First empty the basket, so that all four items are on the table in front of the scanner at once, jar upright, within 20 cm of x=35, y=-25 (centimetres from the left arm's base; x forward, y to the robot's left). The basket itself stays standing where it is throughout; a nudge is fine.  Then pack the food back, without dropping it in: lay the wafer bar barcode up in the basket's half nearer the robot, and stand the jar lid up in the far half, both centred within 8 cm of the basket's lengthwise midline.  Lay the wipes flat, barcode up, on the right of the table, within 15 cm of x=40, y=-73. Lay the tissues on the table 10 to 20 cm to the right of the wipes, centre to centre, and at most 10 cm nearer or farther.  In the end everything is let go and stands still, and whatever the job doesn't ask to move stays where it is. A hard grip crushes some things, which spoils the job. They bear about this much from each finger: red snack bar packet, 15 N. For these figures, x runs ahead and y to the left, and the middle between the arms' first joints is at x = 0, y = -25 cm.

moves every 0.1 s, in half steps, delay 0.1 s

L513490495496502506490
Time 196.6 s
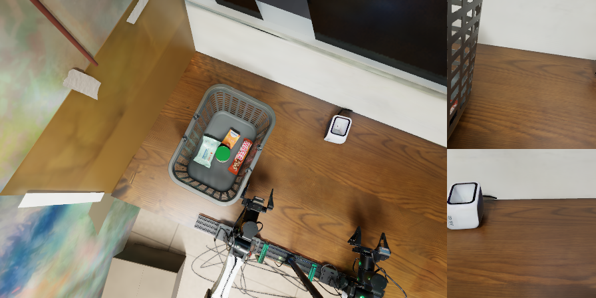C583 R650801206526509596596504474097 L540801251535511593593489466097

L525480492493504514490
L537446491487502525495
L537406496490496532500
L522378511491486536500
L504368524492478538500
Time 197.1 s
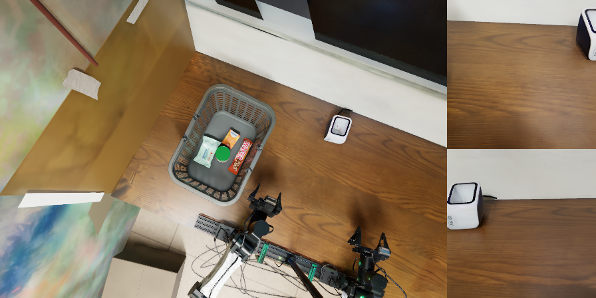C583 R650801206526509596596504474097 L550795247540533586591501458088

L474362543490470532500
L459360554488470524500
L446378557488470513500
L437398558488474507500
L441426550486482503500
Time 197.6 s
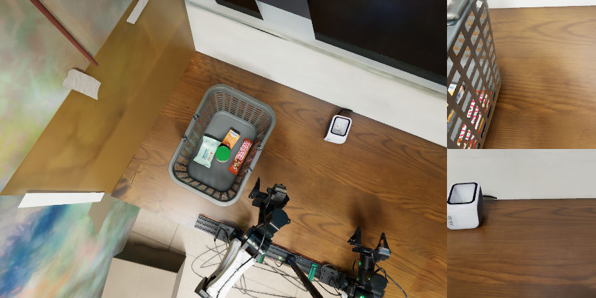C583 R650801206526509596596504474097 L542773256513552585596515476088

L449442545487488499500
L451456539485492495500
L451462539486494493500
L450470540485496491500
L450476540485498491500
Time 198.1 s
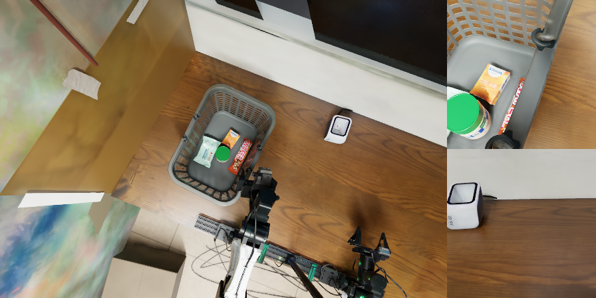C583 R650801206526509596596504474097 L528768265501564577599512489088

L450484540485500491500
L450488540487500490500
L449494538487502490500
L449502538487502490500
L450510536485504491500
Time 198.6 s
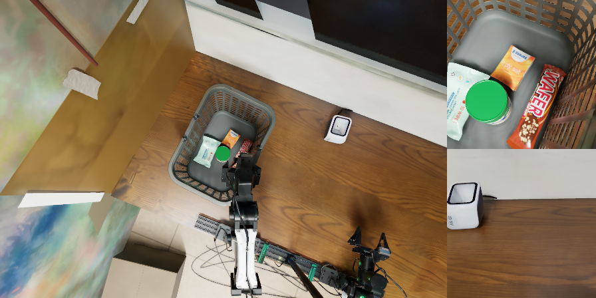C583 R650801206526509596596504474097 L514771273500575566600504495088

L452516535485504491500
L454522534486506493500
L457528533486506493500
L461536527485506495500
L463542526485506495500
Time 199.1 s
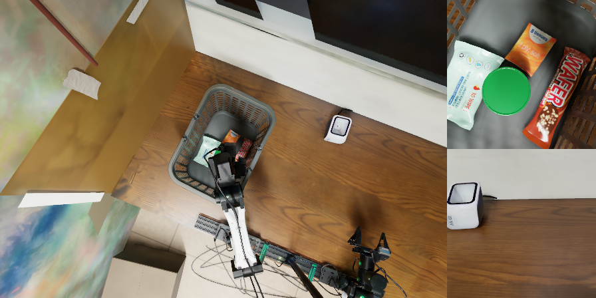C583 R650801206526509596596504474097 L504781278504585552600498496088

L470548521486506497500
L473552518485506500500
L481558512483506501500
L484566509482506503500
L487550505486504503500
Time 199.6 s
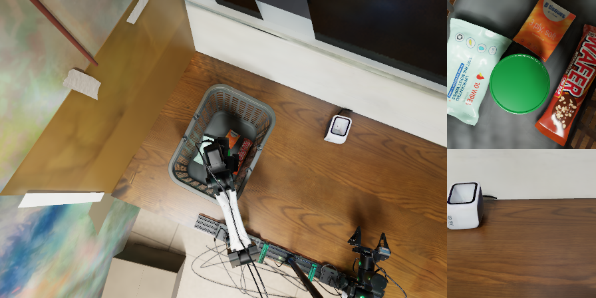C583 R650801206526509596596504474097 L500793281507591540600496494088

L487550501489502505500
L490546502490502506500
L493548499487502505500
L494542500490502506500
L494536500492502506500
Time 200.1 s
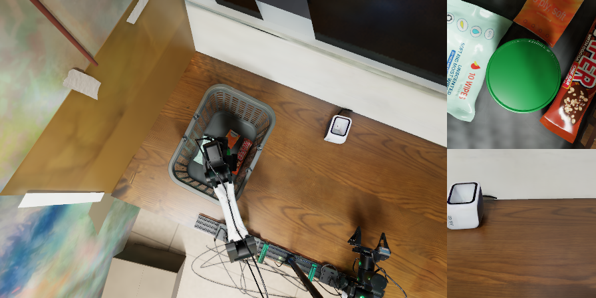C583 R650801206526509596596504474097 L499802280506594533600496494088

L496530500492502508500
L498528501493502505500
L501528502493502505500
L501526502493502505500
L501528502493502505500
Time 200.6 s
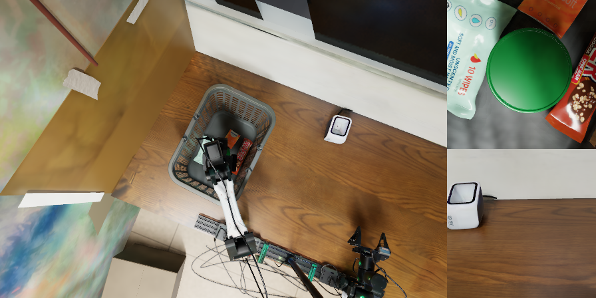C583 R650801206526509596596504474097 L499805279505595529600497493088

L501524502495502504500
L499518503495502504500
L499512503
L500510504
L500508504
